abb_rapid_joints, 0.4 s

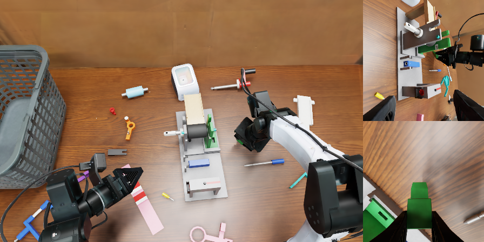R joints 9 106 71 -43 -8 52, 377 -170 69, 21 16 -96, -65 -71 -26, 26. L joints 16 38 30 -37 51 -31, 219 169 203, 62 -64 -45, 4 -54 84, 60. Camera 20 36 866, 48 0 -88, -2 -100 -1
T_ROB_R: MoveAbsJ [8.7,105.6,70.6,-42.8,-7.8,51.5], vmax, fine, tool0;
T_ROB_R: g_MoveTo 25.5;
T_ROB_L: MoveAbsJ [15.5,38.3,29.7,-37.3,51.4,-31.4], vmax, fine, tool0;
T_ROB_L: g_MoveTo 59.6;

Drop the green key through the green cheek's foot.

T_ROB_R: MoveAbsJ [6.5,112.6,83.4,-53.9,-19.8,65.9], vmax, fine, tool0;
T_ROB_R: g_MoveTo 15.5;
T_ROB_L: g_MoveTo 59.3;
